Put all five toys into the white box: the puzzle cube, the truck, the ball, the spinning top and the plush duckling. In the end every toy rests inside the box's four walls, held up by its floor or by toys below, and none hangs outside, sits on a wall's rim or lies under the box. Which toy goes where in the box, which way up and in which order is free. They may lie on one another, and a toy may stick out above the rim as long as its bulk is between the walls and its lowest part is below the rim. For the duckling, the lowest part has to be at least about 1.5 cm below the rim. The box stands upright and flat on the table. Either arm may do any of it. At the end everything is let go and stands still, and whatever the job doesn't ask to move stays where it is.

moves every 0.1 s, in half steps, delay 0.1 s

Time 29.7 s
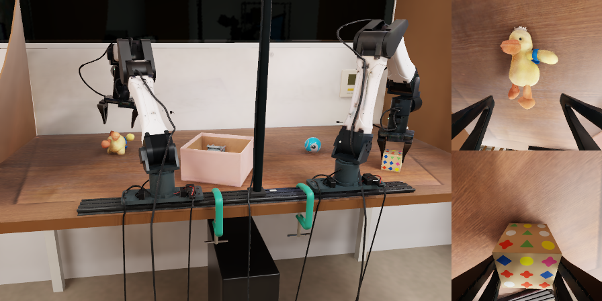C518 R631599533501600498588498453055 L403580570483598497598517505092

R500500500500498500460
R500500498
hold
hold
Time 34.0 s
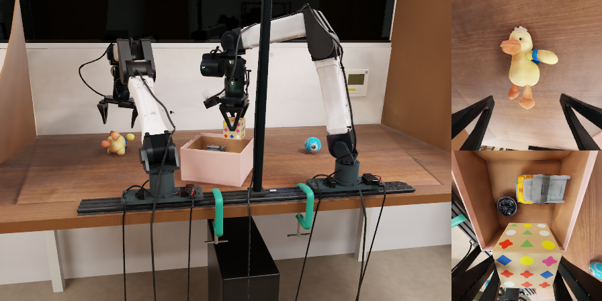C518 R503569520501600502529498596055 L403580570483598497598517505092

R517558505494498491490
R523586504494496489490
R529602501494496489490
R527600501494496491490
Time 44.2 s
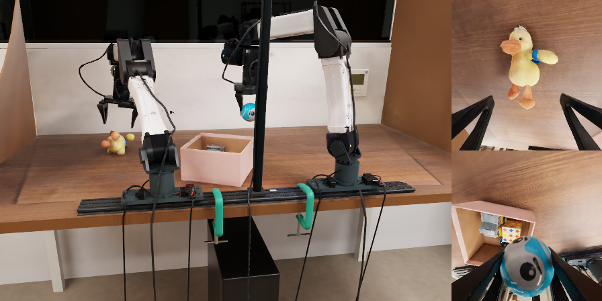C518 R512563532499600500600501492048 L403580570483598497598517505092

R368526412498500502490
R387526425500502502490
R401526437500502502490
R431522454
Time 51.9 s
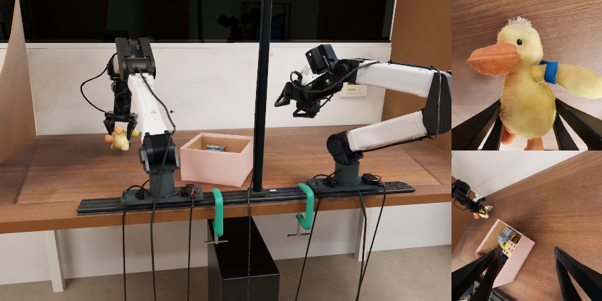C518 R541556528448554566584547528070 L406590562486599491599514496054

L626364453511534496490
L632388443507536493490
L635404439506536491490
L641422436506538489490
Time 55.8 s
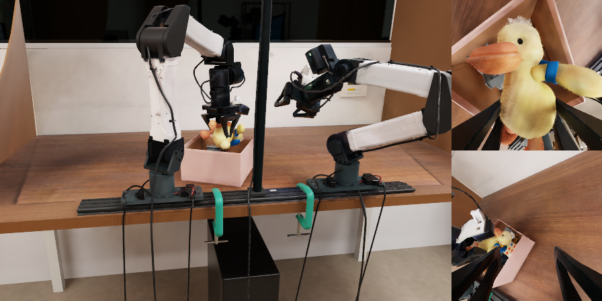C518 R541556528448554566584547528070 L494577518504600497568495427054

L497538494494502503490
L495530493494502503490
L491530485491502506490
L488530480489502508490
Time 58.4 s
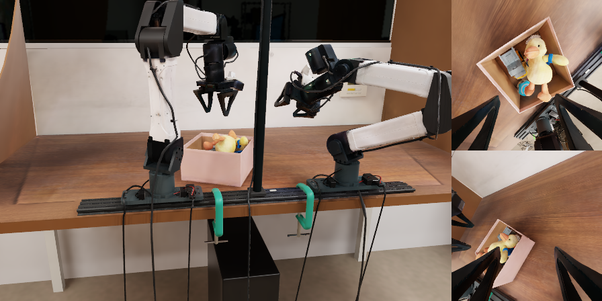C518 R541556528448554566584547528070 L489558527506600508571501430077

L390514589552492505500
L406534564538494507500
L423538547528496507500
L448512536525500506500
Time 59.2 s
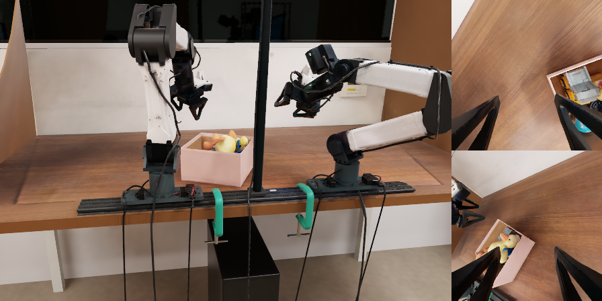C518 R541556528448554566584547528070 L467566549503590544577526442077

L498478502508500499500
L498478502508500499500
L498478500508500499500
L498482502506500499500
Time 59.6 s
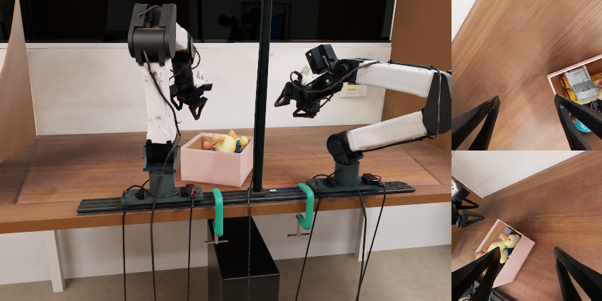C518 R541556528448554566584547528070 L467565549503589545577526441077

L498488502
L498494502
L500494502
L500496502
L500496502
L500496502
L500496502
L500496502
L500496502
L500496502
L500496502
L500496502
L500496502
L500496502
L500496502
hold
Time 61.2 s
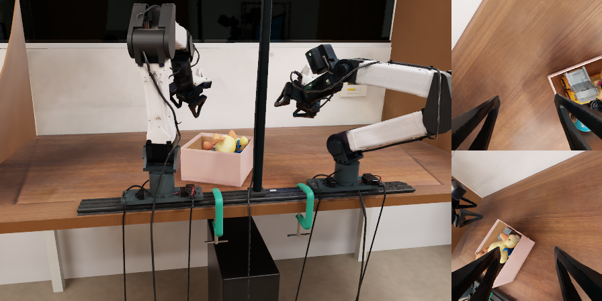C518 R541556528448554566584547528070 L466564549504588547577527442077

hold
hold
hold
hold
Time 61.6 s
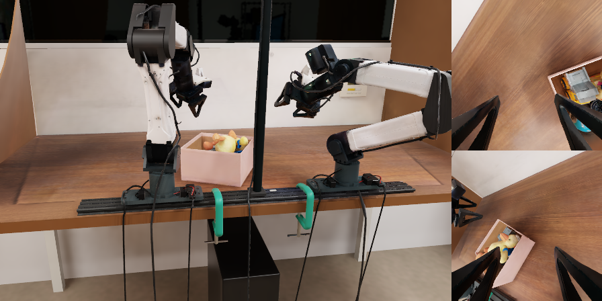C518 R541556528448554566584547528070 L466563549504588547577527442077

hold
hold
hold
hold
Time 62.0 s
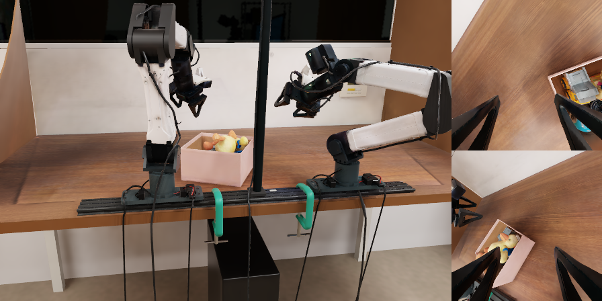C518 R541556528448554566584547528070 L466563549504588547577527442077

hold
hold
hold
hold
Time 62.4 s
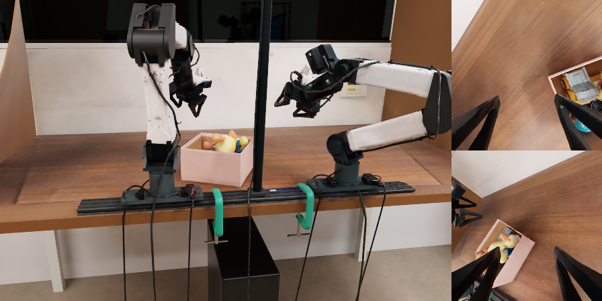C518 R541556528448554566584547528070 L466563549504588547577527442077

done
